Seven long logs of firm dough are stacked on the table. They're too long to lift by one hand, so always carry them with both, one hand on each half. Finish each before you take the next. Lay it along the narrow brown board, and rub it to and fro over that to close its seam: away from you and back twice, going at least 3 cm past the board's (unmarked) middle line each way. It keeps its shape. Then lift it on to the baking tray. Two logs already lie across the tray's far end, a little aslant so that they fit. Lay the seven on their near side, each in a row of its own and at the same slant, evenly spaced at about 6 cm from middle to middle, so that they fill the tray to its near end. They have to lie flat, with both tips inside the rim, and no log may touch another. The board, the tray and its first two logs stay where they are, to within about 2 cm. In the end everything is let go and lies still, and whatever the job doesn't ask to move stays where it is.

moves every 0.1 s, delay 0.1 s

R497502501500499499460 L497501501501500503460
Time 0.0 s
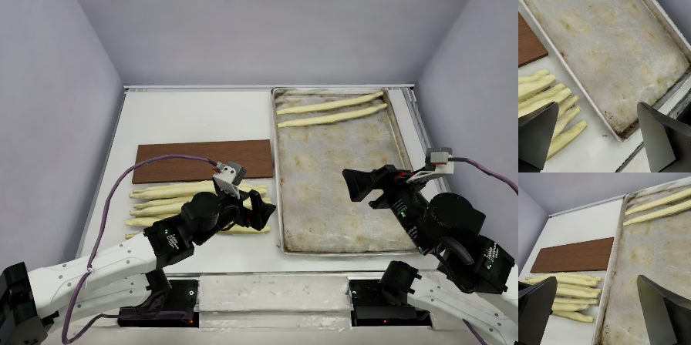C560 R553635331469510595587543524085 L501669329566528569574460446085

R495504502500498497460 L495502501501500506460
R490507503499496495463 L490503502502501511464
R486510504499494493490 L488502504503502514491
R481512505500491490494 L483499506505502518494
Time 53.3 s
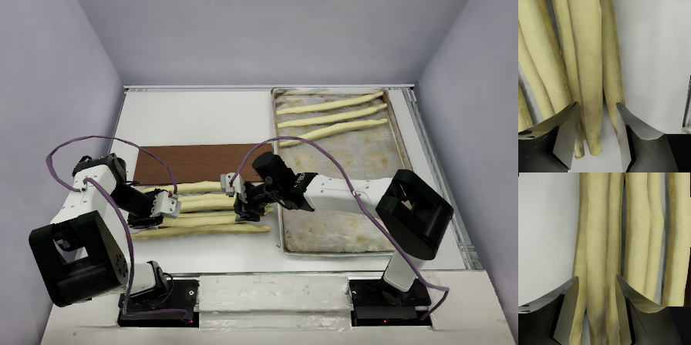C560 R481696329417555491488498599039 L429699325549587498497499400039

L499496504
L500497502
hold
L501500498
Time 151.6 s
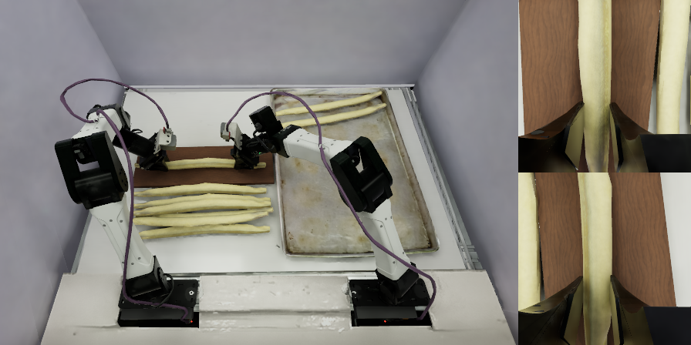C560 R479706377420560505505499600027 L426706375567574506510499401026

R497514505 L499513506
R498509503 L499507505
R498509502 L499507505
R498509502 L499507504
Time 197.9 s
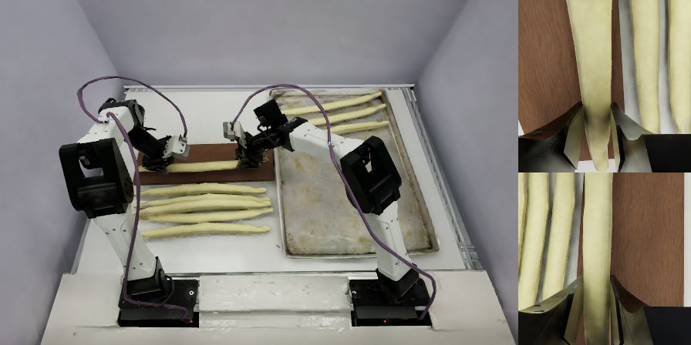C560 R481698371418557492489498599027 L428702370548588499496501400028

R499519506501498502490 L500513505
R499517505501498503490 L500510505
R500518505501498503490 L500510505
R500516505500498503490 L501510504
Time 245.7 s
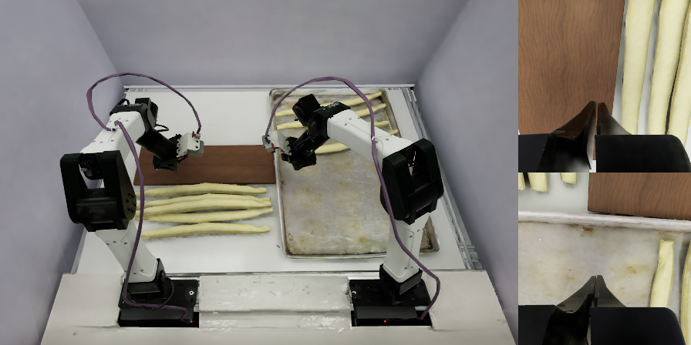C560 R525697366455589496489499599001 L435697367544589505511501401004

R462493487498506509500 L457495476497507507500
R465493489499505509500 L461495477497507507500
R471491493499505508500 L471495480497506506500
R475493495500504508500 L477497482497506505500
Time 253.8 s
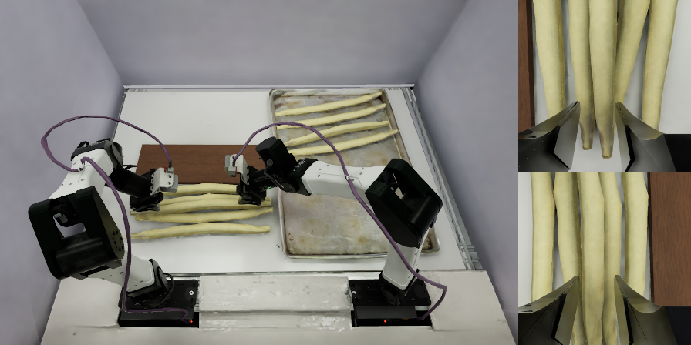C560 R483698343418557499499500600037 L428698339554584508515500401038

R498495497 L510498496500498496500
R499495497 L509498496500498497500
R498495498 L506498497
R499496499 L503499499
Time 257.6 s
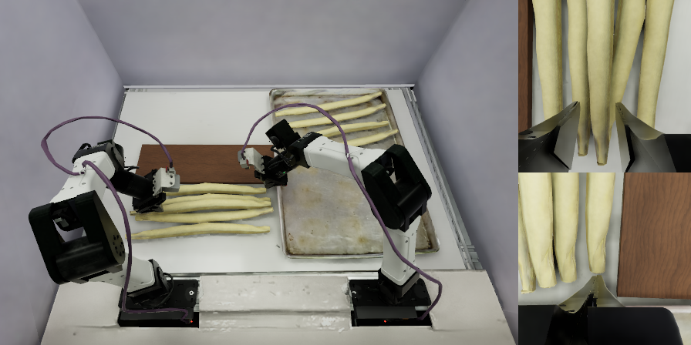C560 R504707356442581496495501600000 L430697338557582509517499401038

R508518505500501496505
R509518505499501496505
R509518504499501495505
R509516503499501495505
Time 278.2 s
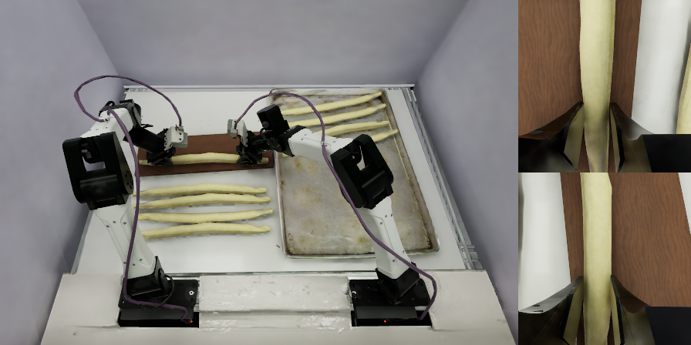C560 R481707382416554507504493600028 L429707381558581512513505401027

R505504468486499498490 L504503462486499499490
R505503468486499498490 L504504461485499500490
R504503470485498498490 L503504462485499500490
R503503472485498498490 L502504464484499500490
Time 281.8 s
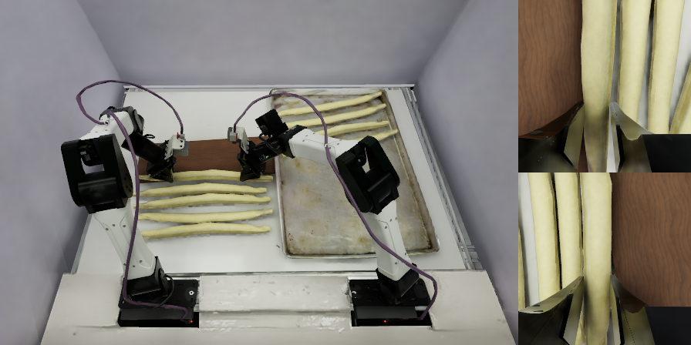C560 R484705365421560489505524597027 L432706365560579494512483402027

R487476546523499507490 L488476524511500503490
R487481546524499508490 L488480525512500503490
R488484546524499508490 L488482525512500503490
R487483546525499509490 L488482525513500503490
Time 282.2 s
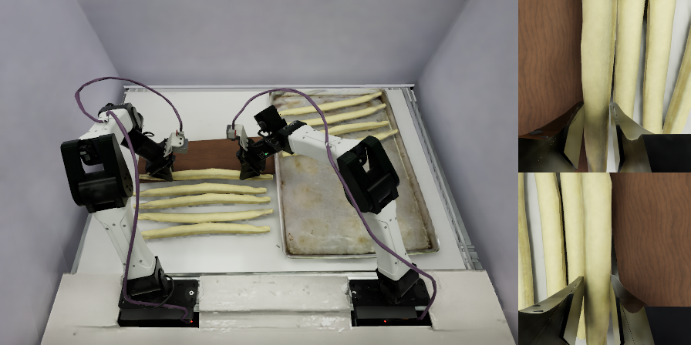C560 R484703365422561488505526596027 L432704365561579492513481403027

R487483547525499509490 L488482525513500503490
R487483546525499509490 L488482525513500503490
R488485542524499508490 L490484522512500503490
R489488535521498507490 L492488517510500502490
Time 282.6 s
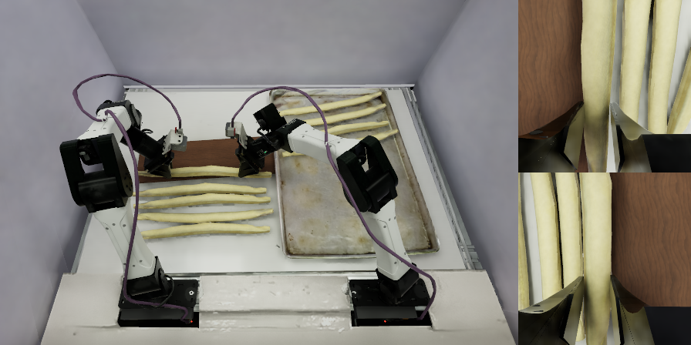C560 R482702368421560490505523597027 L431702368560580495513485402027

R492490528518498506490 L495493510507499501490
R493491523516498505490 L497494505504499501490
R494490519514498505490 L498494501
R495491516512498504490 L499495498
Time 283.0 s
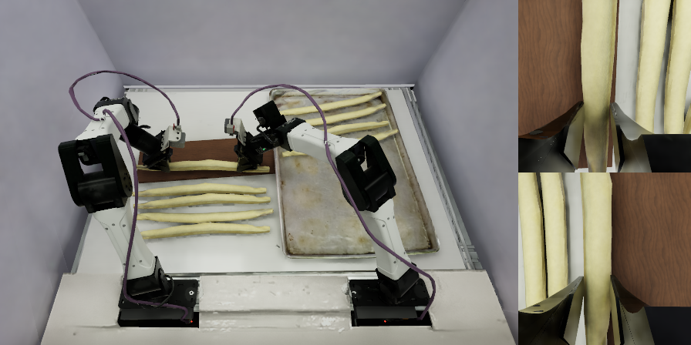C560 R481701372419559495505515599027 L430701372559581501513492401027

R496492512510498503490 L500497495
R497494509507499502490 L501500492496500500490
R498495506506499502490 L502501490495500499490
R498495506505499501490 L502502490495500499490
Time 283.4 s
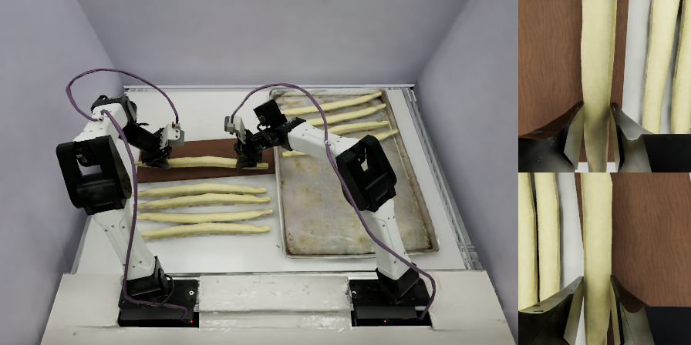C560 R480701374418557497504511599027 L429699374558581505513497401027

R498496505505499501490 L502502490495500499490
R498496505504499501490 L502502491495500499490
R498496504504500501490 L502502491495500499490
R498496504503500501490 L502502491495500500490
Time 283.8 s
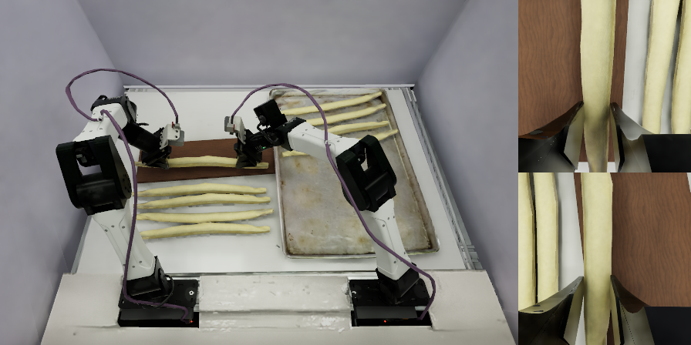C560 R480700375418557497503509600027 L429699374558581505513497401027

R498496504 L502502492496500500490
R499497503 L502502492496500500490
R499496503 L502502492496500500490
R498497503 L502502492496500500490
R499497503 L502502493496500500490
R499497503 L502502493496500500490
R499497503 L502502493496500500490
R499497503 L502502493496500499490
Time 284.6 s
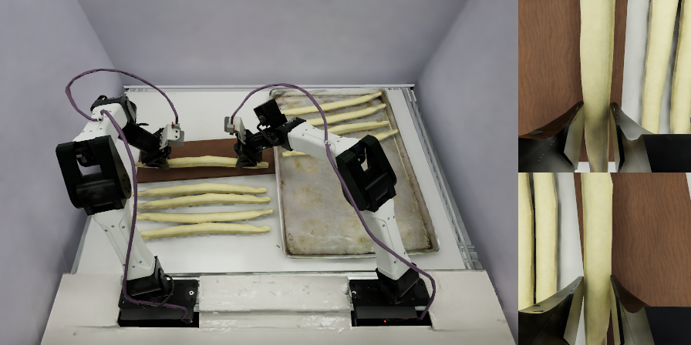C560 R480700375418557497502508600027 L429699374558581505513496401027

R499497503 L502502494497500499490
R499497503 L502501494497500499490
R499497503 L502502495
R499497503 L502502495
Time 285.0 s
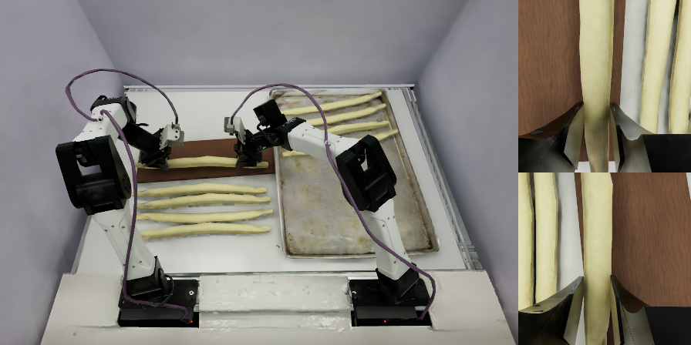C560 R480700375418557497501507600027 L429699373558581504513496401027

R499497503 L502502496
R499497503 L502501496
R500497503 L502501497
R500497503 L502501497
R500497503 L502501497
R500497503 L502501497
R500497503 L502501498
R500498503 L502501498
R500498503 L502501498
R501500507503500501490 L504505500501498500490
R502503511505498502490 L505508502502496500490
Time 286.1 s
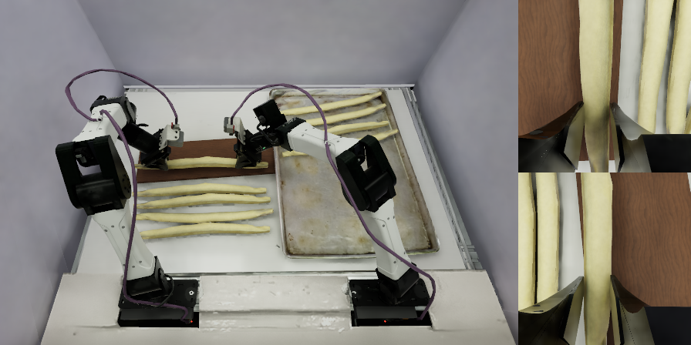C560 R480700374418557496501508600027 L428699373558581503513495401027

R502507512507497502490 L506512502503495500490
R502510514507496503490 L506512505505495500490
R502513514507496503490 L505509507506496500490
R502514514506497503490 L505505509506497500490
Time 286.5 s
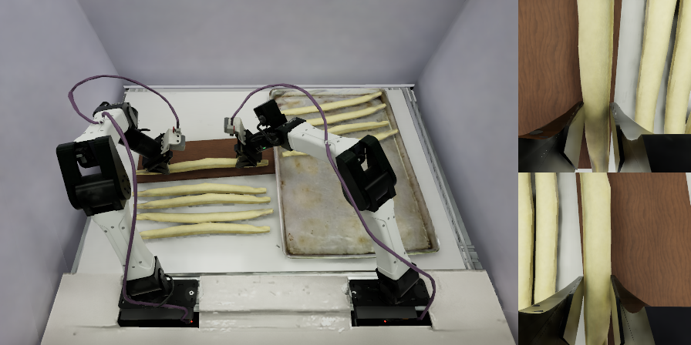C560 R480700375418557496499505600028 L429703371558582504517493402027

R502516513505498502490 L504505510506498500490
R502518510504498502490 L504505509506499500490
R503519508503499501490 L505506508506499500490
R503520507 L505505508505499500490
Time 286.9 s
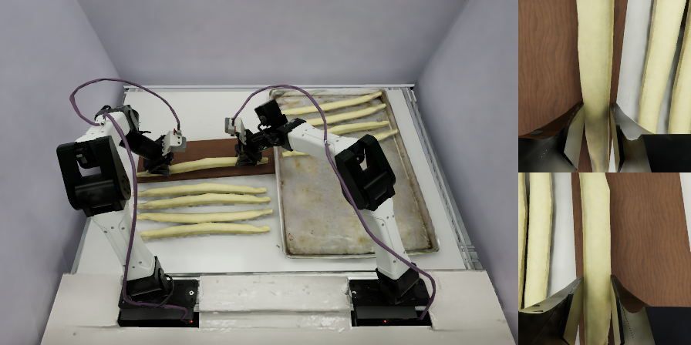C560 R480701376417555497497502600028 L429706371557582506519494402027

R503519508 L505504508505499500490
R503516508 L505501509505500500490
R503516507 L505501508505500500490
R503515506 L505500507505500499490
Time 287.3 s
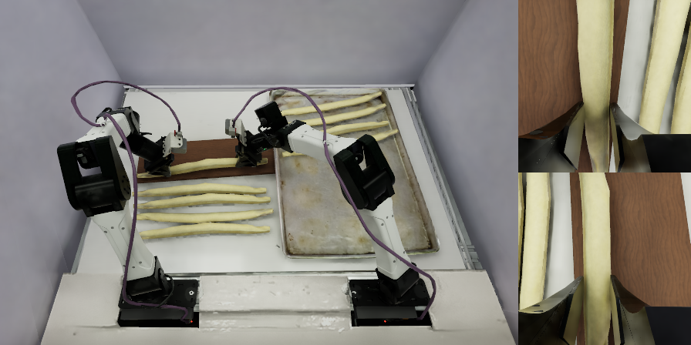C560 R480703377416555497497501600028 L428707371557582507519495402027

R503515506 L505500507505500500490
R504515506 L506500507505500500490
R503516506 L505500507505500499490
R503515505 L505500507504500499490
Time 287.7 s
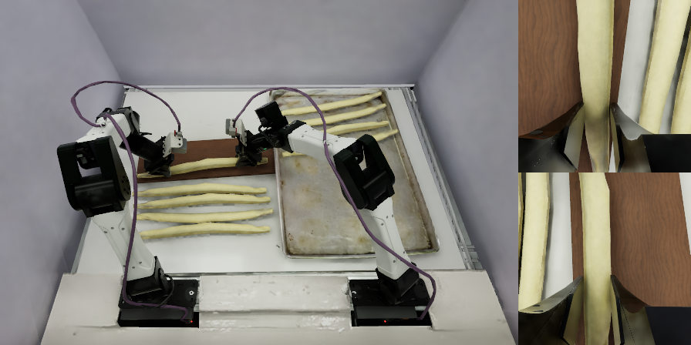C560 R480703377416554497496500600028 L428707371556582508520495402027

R503514504 L505500507504501499490
R503511503 L505500507503502499490
R503509502500501497490 L505500506503502499490
R503509501500502497490 L505500506503502499490
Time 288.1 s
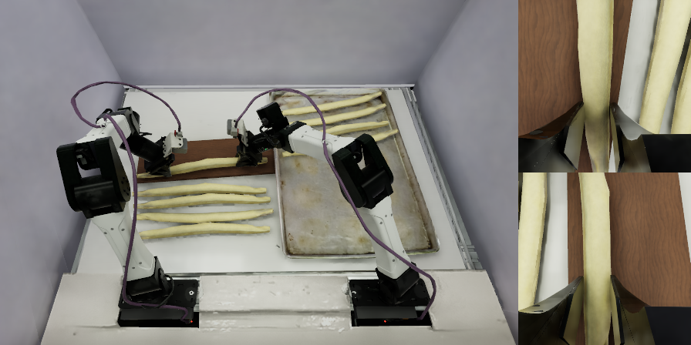C560 R480704378415552496495500600028 L428707372556582509521496402027

R503508501500502497490 L504500506503502499490
R503507501500501497490 L504500506503502499490
R503506501500501497490 L504500506503502499490
R503506501500501497490 L504500506503502499490
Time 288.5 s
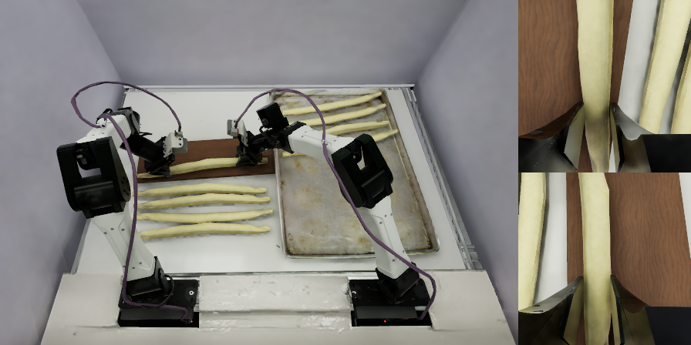C560 R480705378415552496495500600028 L429707372556582509521496402027

R503505500500501497490 L504500506503502499490
R503504500499501497490 L504500506503502499490
R503503500499501497490 L503500505503502499490
R503503500 L503500506503502499490
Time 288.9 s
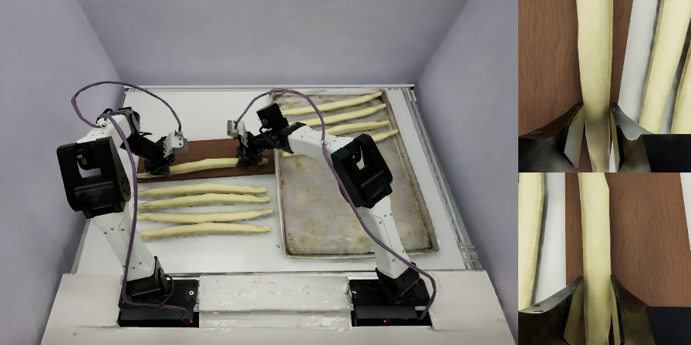C560 R480706378415552496495499600028 L429707372556582509521496402027

R502502500 L503500505503502499490
R502501499 L503500505503502499490
R502500499 L503500505503501499490
R502500499 L503500505503501499490
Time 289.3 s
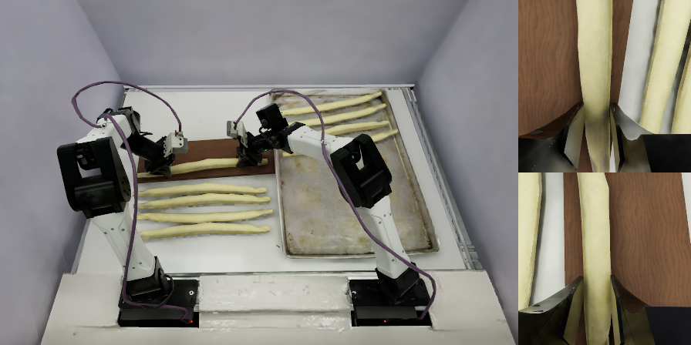C560 R480706379416554497495499600028 L429707372556582509521496402027

L502500504502501499490
L502500504
R501499498 L501500503
R500499498 L501500503
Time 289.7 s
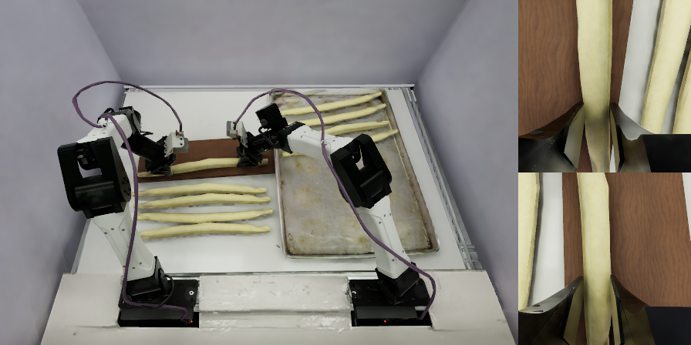C560 R480706379416555497496498600028 L429707372556582509521497402027

R500499498 L501500503
R500499498 L501500503
R500499498 L501500503
R500499498 L501500503
R500499498 L501500503
R500499498 L501500503
R500499498 L501500502
R500499498 L501500502
R500498498 L501500502
R500499498
R500498498
R499496501499502501490 L500498507501503499490
R498493504499504501490 L499496514501505499490
R497494519500504501490 L498496529502504499490
R495494533501503501490 L496497541503503500490
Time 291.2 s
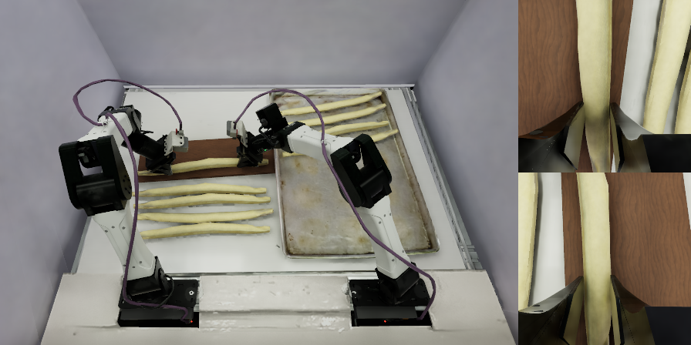C560 R481706379417556498498500600028 L429707374557582507518495402027

R494495536502501502490 L495497540504501501490
R493495534502500503490 L494497537503500501490
R493494526501499503490 L494498529
R492493522500498503490 L492497525
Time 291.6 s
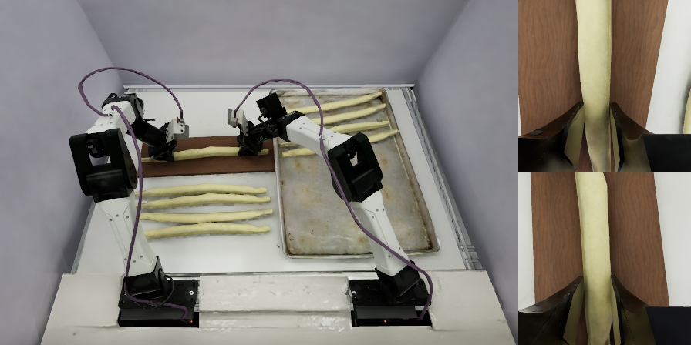C560 R481707391418557502501498600028 L430707386559580508516499401027

R492494514500498503490 L493497517500499503490
R492494509500497503490 L492497512500499503490
R491494506500497503490 L492498509499499504490
R491494504500497504490 L491497508499499504490
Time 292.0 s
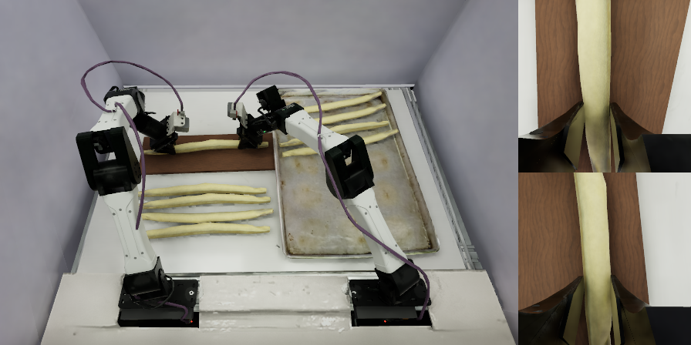C560 R481707398418557503502498600028 L430707393560580509516500401027

R491497501500497504490 L491500505499499504490
R491500497500497504490 L491502500498499504490
R490503497500496504490 L491505499499498504490
R490502496500496504490 L491504499499498504490
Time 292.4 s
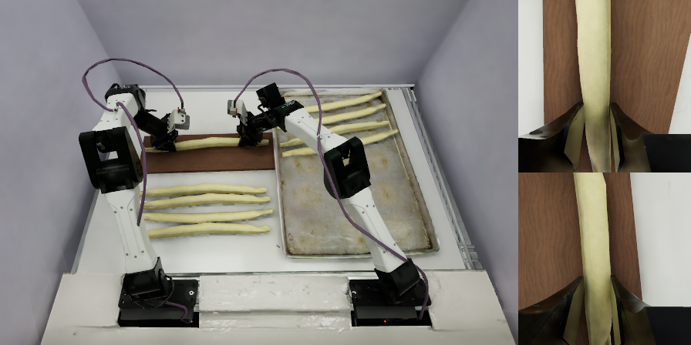C560 R481707400418558503503498600028 L430707395560579510515500401027

R490499496500496504490 L491502499499498504490
R490496495500496505490 L491500497498498504490
R490496495501496505490 L491501497498498504490
R490497495501496505490 L491501497498498504490
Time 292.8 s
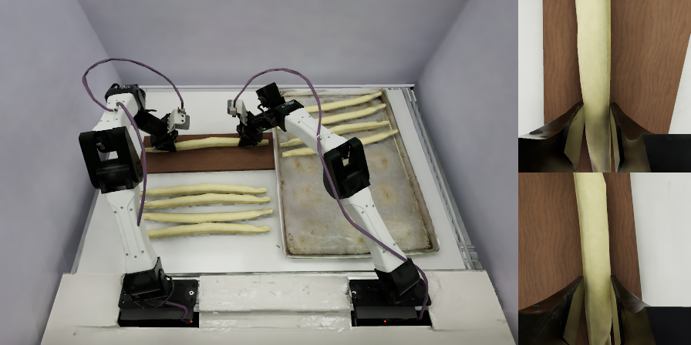C560 R481707400419558503502498600028 L430707395560579510515500401027

R490497495501496505490 L491501498498498504490
R490497495501496505490 L491501498499498504490
R490497495501496505490 L491500498499498504490
R491497495501497504490 L491500498499498504490
R491497496501497504490 L492501498498498504490
R491497496501497504490 L492501498498498504490
R491497496501497504490 L492501498499498504490
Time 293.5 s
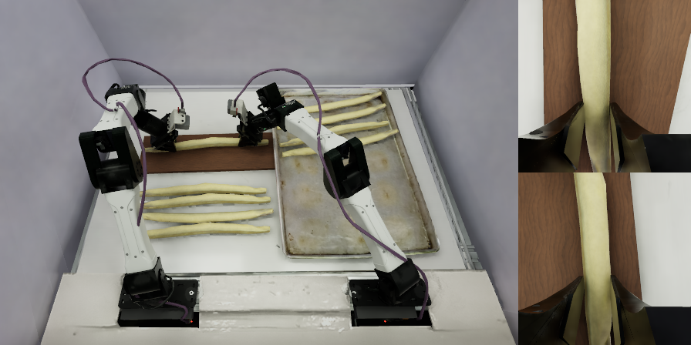C560 R481707400418557503502498600028 L430707395560579510515500401027

R491497496501497504490 L492500498499498504490
R491497496501497503490 L492500498499499504490
R491497496501497503490 L492501498498499504490
R491497496501497503490 L493500498499499504490
R491497496501497503490 L493500498499499503490
R492497496501497503490 L494500499499499503490
R492497496501498503490 L494500499
R492497496501498503490 L494500499
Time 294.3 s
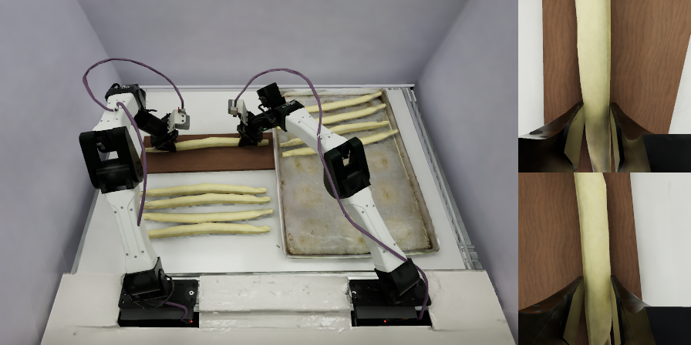C560 R481707400418557502502499600028 L430707395560580509515500401027

R492498496501498502490 L494500498
R494498498 L495500499
R495497499 L496500499
R495498499 L497500498
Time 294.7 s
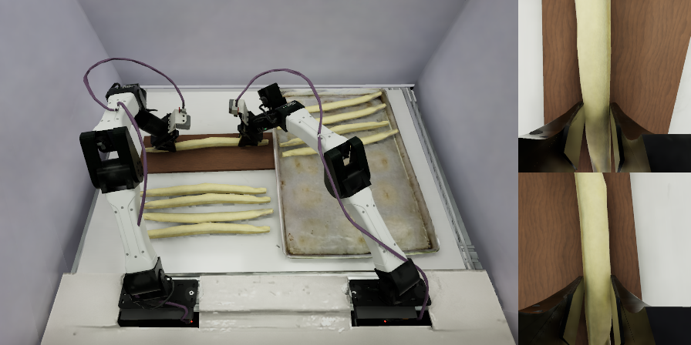C560 R481706400417555502502499600028 L430707395559581509515500401027

R496498499 L497500499
R496498499 L497500499
R496498499 L497500499
R496498499 L497500499
R497498499 L498500498
R497498499 L498500498
R498498499 L498500498
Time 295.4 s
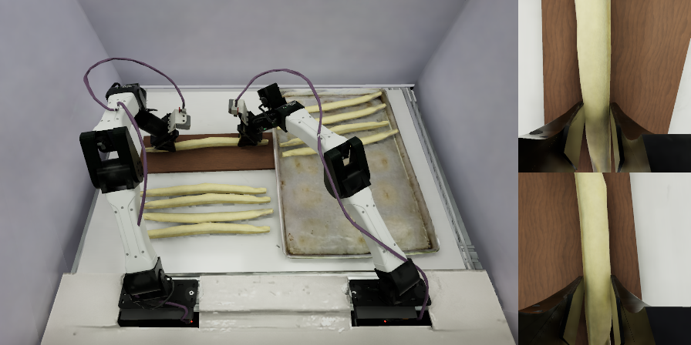C560 R481706400417555502502499600028 L429707395558581509515500401027

R498498499
R498498499
R499498499
R499498499
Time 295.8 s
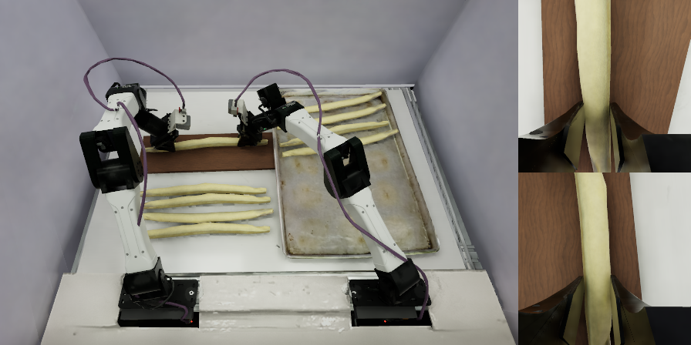C560 R480706400417555502502498600028 L429707395557582509515501401027

R499498499
R499498499
R500498499
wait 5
R501501499 L501503498
R500502498 L502506497
R500503493 L501506492
R500504488 L501507487
R500504482 L501507482
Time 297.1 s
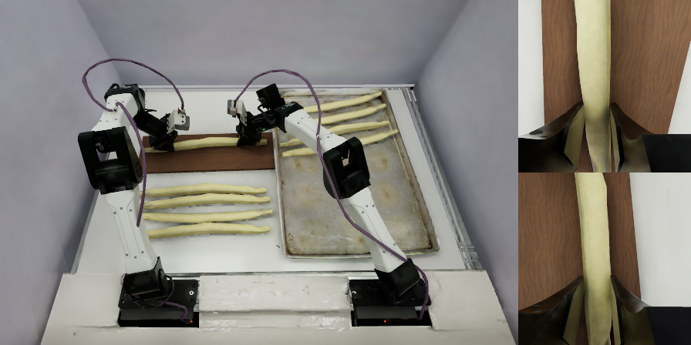C560 R480706400416555503501496600028 L428707395557581511516502401027

R500504477 L501507478497500499490
R501504474496500499490 L501507474495500499490
R502504473494501498490 L503507474494500499490
R503505475493501497490 L504507476493500499490
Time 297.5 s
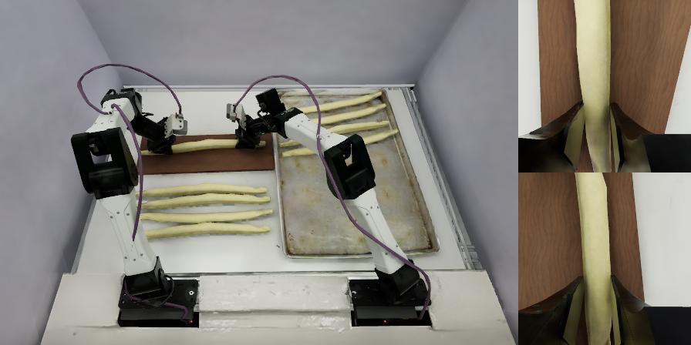C560 R478706397415553505501492600028 L427707392557581514516506401027

R505505477493501497490 L505506478493500499490
R506504477492501497490 L506506478493501499490
R506504477492501497490 L507506478493500498490
R506503477491501497490 L507504478492500498490
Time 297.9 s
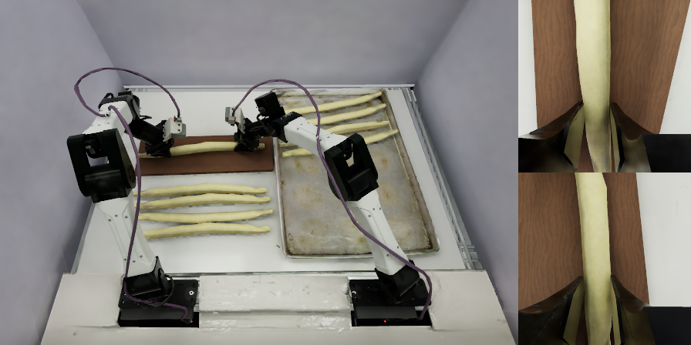C560 R478706395415552506500490599028 L426707390556581515516508402027

R507501479491501497490 L508501480492500498490
R508501481491501497490 L509501482492500498490
R508501482491501496490 L509501483492500498490
R509501483491501496490 L510501484492500498490
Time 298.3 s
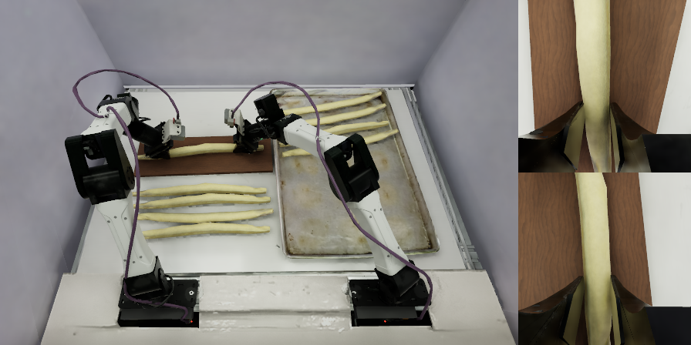C560 R477706393415552506500490599028 L425707388556581515516507402027

R509501483491501496490 L510501484492500497490
R509501483491501496490 L510501484492500497490
R509501483491501496490 L510501484492500497490
R509501484491501497490 L510501485493500497490
R508501488492501497490 L509501488494500497490
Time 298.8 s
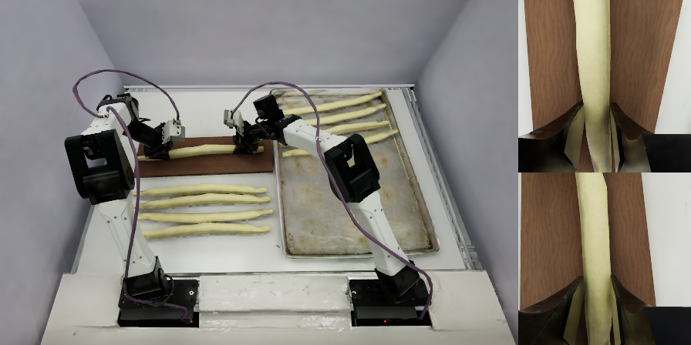C560 R477706391415553505501492600028 L425707386556582513515505401027

R508501492494500498490 L508501492495500498490
R507501497496500499490 L507501497497500498490
R506501501 L506501501
R505501503 L504501504
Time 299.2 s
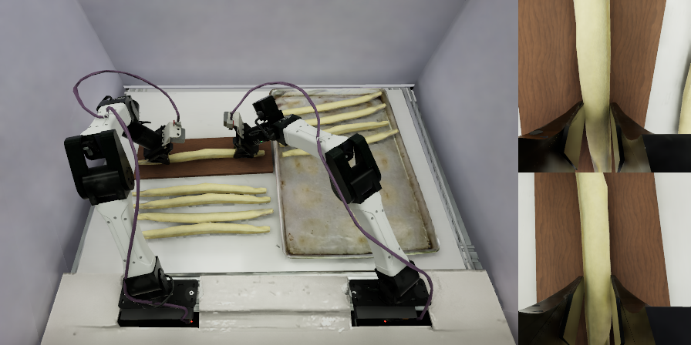C560 R478706388416554501500498600028 L426707383556582508515499401027

R502501503 L503501507
R502501503 L503501507
R502501503 L503501507
R502500503 L503500507
R502500503 L503501507
R502500503 L503500507
R502500503 L503500507
R501500503 L502500507
R501500503 L502500507
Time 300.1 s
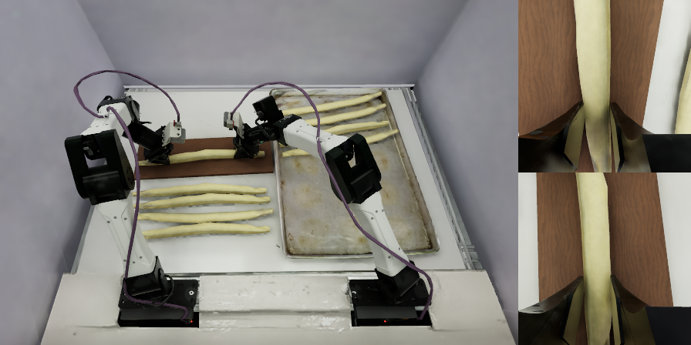C560 R478706387416555500500499600028 L426707382556582507515498401027

R501500503 L502500506503499499490
R501500503 L502500506503499499490
R501500503 L502500506503499499490
R501500503 L502500506503499499490
R500500502 L502500505
R500500502 L501500505
R500500502 L501500504
